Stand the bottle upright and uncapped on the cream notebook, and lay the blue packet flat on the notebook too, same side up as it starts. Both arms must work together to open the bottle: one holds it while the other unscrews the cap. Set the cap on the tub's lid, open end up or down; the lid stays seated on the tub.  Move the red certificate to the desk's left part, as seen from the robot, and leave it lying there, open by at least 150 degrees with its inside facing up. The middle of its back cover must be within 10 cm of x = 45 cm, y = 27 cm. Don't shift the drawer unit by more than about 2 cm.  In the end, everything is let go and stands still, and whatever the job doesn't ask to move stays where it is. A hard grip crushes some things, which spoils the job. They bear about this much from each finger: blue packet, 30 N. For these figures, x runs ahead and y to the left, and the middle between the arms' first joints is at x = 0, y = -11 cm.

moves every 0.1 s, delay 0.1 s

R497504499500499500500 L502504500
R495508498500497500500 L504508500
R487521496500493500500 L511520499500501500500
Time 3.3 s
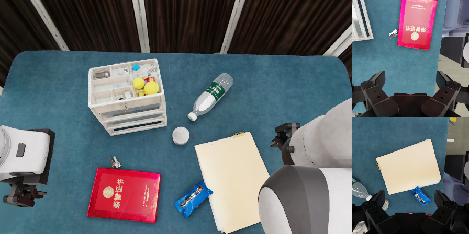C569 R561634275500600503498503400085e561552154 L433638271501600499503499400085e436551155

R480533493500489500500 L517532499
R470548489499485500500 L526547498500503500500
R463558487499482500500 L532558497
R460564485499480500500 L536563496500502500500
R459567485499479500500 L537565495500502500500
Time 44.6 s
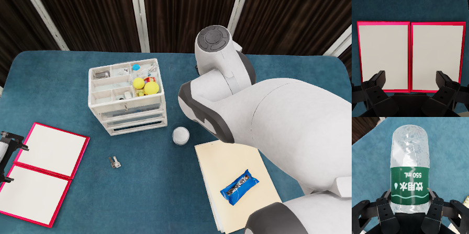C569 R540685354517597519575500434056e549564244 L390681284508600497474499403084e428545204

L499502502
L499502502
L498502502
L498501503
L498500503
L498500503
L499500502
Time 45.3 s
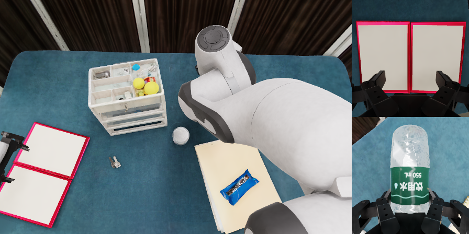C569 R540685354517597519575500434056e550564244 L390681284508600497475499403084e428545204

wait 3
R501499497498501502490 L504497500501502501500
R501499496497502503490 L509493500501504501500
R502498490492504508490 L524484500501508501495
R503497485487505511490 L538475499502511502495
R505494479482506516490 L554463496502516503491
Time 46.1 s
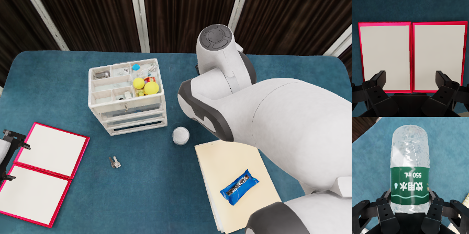C569 R539686352514598516573501431056e550564244 L392680286507600498472500404081e429545203

R507490477480507519490 L566454491501519503494
R507482473479508522490 L573451488501521503490
R506476469479508524490 L574451486502522503494
R505472465480507525490 L574455486502522503490
R503470463481507526490 L575459486502522502494
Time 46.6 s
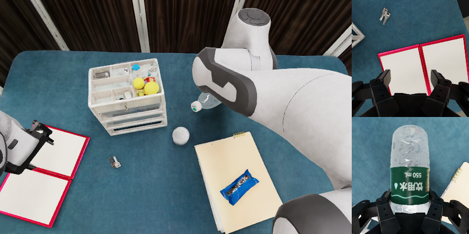C569 R542684343490599492562500422056e558563244 L415666288503600498450500413066e438543191

R502472460482507527490 L576464488501522501494
R501474458482507528490 L576468489501522500500
R501477457483508529490 L577472491500523499500
R501478456484508529490 L577474494500523499500
R501481455485508530490 L579477497499523498500
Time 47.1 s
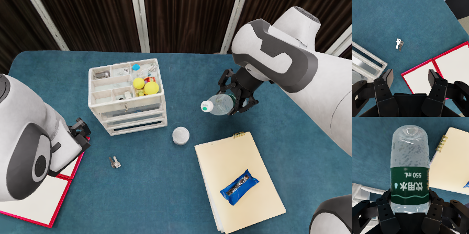C569 R545676328455585473549499413056e568562242 L445654288498600501427499432059e444544178

R500483453486508530490 L580479499498524498500e496499501
R499486454487508531490 L581482501498524498500e495498510
R499488455488509532490 L582485503497525498500
R498492457489509533490 L582488505496525498500
R499495460490510534490 L582490506496525499500
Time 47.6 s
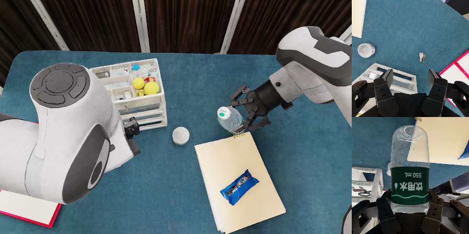C569 R548673314428562468539498408056e576562240 L472647290499600503412500453059e444544179

R500501459492512532490 L581490507496525499500
R501504457494515531490 L581490508496525500500
R500509463496514524490 L576490507496524500500
R499511470498511518490 L571491507496523500500
R496511483500507512490 L564494506496521500500
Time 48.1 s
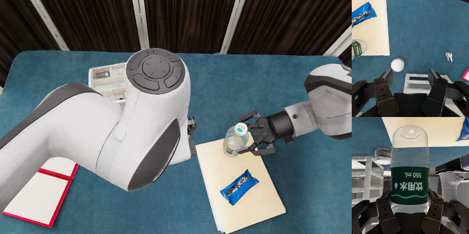C569 R550679299408533478522497402056e585566241 L505642293500600504402501482059e446544192

R493511493502503509490 L558496506496519501500
R492507499503501507490 L554499505496517501500
R493505501503501505490 L553501504496516501500
R494503502502501505490 L553504504496516501500
R494502503502501505490 L554506503496515501500
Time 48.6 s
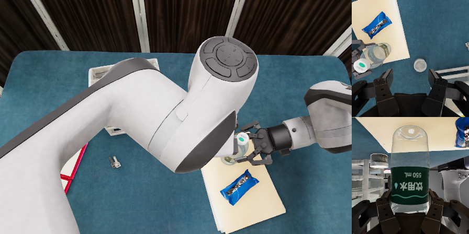C569 R550684296406529481519497402056e588568242 L523642296501600503400501501059e449546205

R495501503502500505490 L554509502496514501500
R495501503503500505490 L554512502496513501500
R495501503503500504490 L552513502497512502500
R495501503503500504490 L549514502497511502500
R495501503503500504490 L540512501497508502500
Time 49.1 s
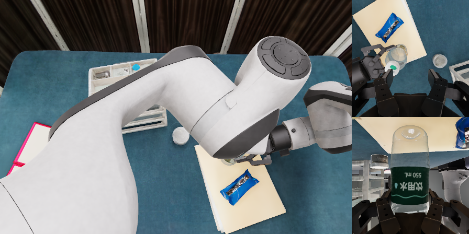C569 R550685296406529481519497402056e588569243 L543646298501600502402501520059e453552220

R495501503503500504490 L532509500497505502500
R495501503503500504490 L519504499498503502500
R495501503502500504490 L510500498
R496501502501500504490 L504497496
R497501501 L501496495
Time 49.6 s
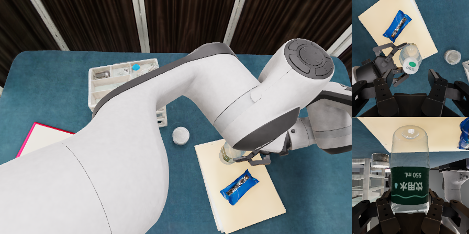C569 R549685297406528482519499402056e588569243 L551649299502600501403502524059e457556227

R498500501 L501495494
L501496495
L501498496
hold
hold
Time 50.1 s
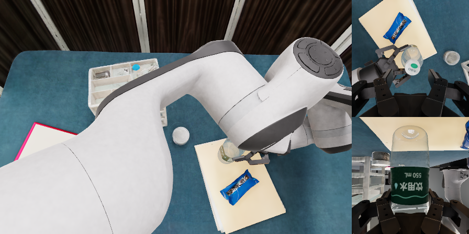C569 R549685297405525482519500402056e589570244 L551648297500600500403500525059e458557227

hold
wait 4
L498505500500500500495
L497509499500500500495
L497515499500500500492
L497519498
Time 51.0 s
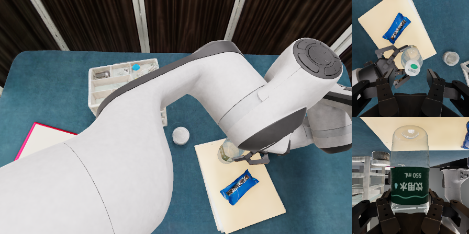C569 R549685297405525482519500402056e589570244 L551649297499600499403499524053e458557228

L498521499
L500522499
L501520500
L502517500
L502511500
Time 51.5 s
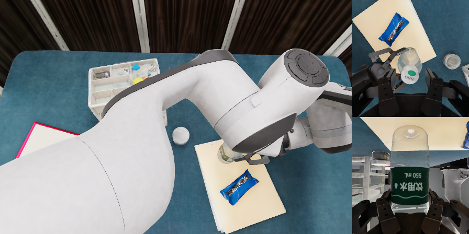C569 R549685297405525482519500402056e589570244 L550656297498600498403499524050e458558229

L502507500
L502503500
L502502500
L502502500502500498460
L502502500502500498460
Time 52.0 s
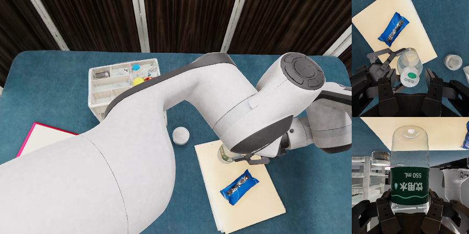C569 R549685297405525482519500402056e589570244 L550658297499600499403499524046e458558230

L501501499501500499460
L499500499501500499463
L499500499501500500470
L499500499501500500470
L499500499500500500470
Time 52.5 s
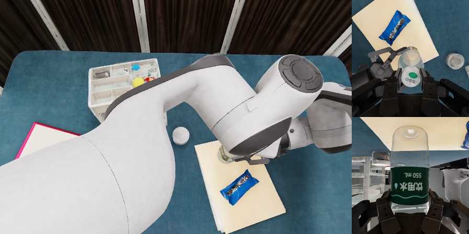C569 R549685297405525482519500402056e589570244 L550658297500600500403500524030e458558230

hold
hold
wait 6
L499500499500490500490
L499500499500481500490
L499500499500462500490
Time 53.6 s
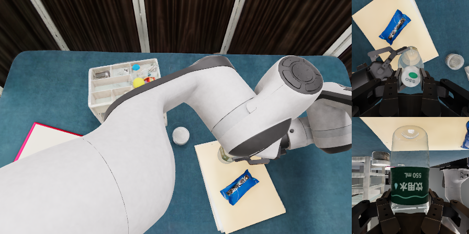C569 R549685297405525482519500402056e589570244 L550658297500600500402500520030e458558229

L500500499499446500490
L500500499499435500490
L500500499500431500490
L499499499500429500490
L499500498499428500490
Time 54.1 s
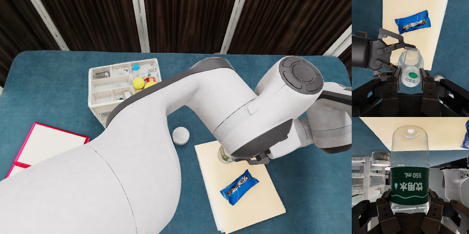C569 R549685297405525482519500402056e589570244 L550658297500600501417500444030e460557227

L499500498499428499490
L499499498499428500490
L499499498499428500490
L498501498499428500490
L498503498499428500490
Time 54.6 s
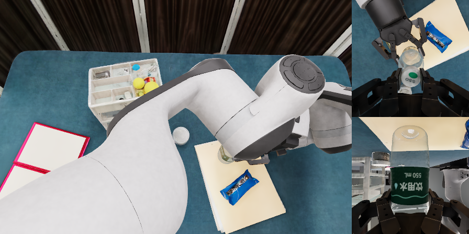C569 R549685297405526482519500402056e589570244 L551656298500600501495501400030e462557224

L498505497499428500490
L498505497498427500490
L498505497498427500490
L498505497498437500490
L499505497498448501490
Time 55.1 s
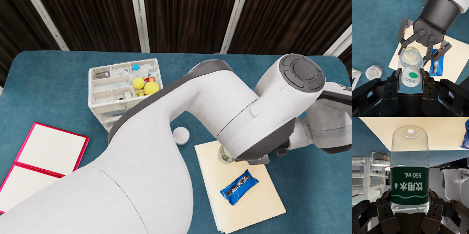C569 R549685297405526482519500402056e589570244 L550656298501600501576500435030e464556223

L499499496499467501490
L499494496499481501490
L499486496498491501490
L499479496498496500490
L499474496
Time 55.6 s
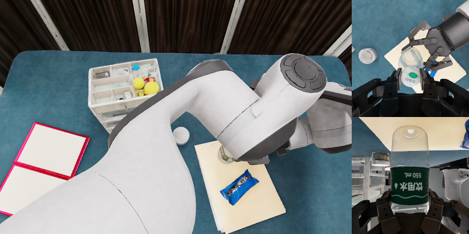C569 R549685297405526482519500402056e589570244 L550655298501600502591500459030e464556221

L499472496
L501479497
L502486498
L503494499
L504497499
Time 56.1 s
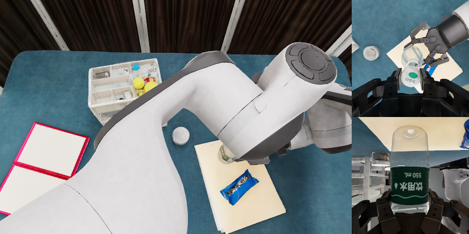C569 R549685297405526482519500402056e589570244 L549648297501600502591500459030e462554219

L504498499
L504498499
L504498500
L505499501
L505501501
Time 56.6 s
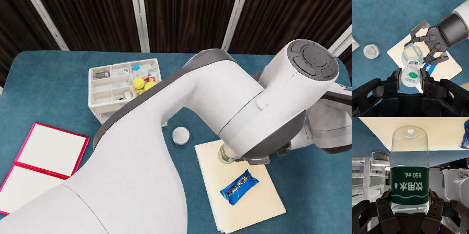C569 R549685297405526482519500402056e589570244 L549647297500600500592500460030e462554219

L504503501
L503503500
L501502500
hold
hold
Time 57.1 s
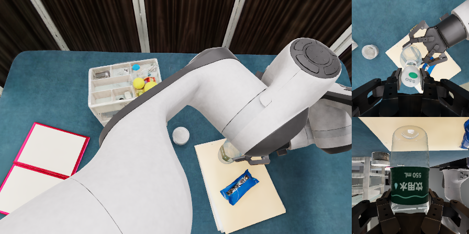C569 R549685297405526482519500402056e589570244 L550648297500600500591500460030e463555220

L499498500
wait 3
L498499500
L498499500
L498499500
R499501500500500500529 L495499501500504501490
R499501500500500500529 L492499502500507501490
R499501500500500500529 L484499506500516501490
R500501501500500499521 L477499509501524502490
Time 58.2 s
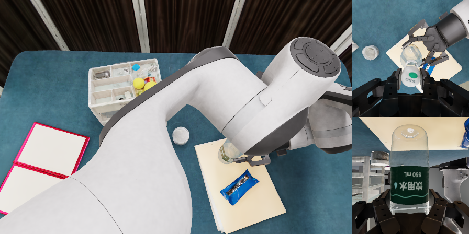C569 R549684297405525481519500402068e589570244 L550648297500600499590500455030e463555220

R500502501500500499513 L468499512501533502490
L462499513501538503490
R504501501 L457502513501543503490
R507501502 L455503513502545504490
R521500505 L456507512502545504490
